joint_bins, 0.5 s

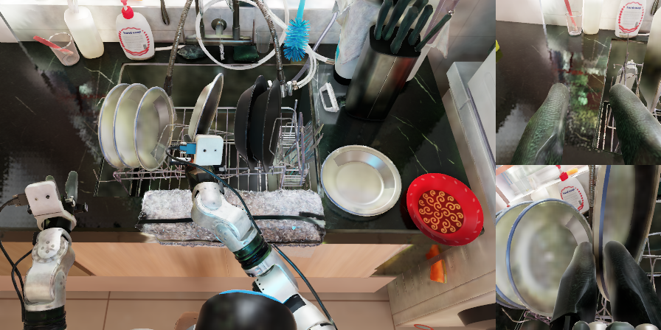R joints -66 21 20 26 40 27 -43, 406 158 190, 92 37 -16, 30 -89 -33, 6. L joints 16 56 41 -17 -65 36 12, 300 412 152, 91 36 -19, 36 -93 -3, 30. Camera -5 -7 864, 48 6 -88, 13 -99 1

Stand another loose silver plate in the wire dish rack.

127 128 129 128 128 129 127 0 128 128 128 128 128 128 128 102
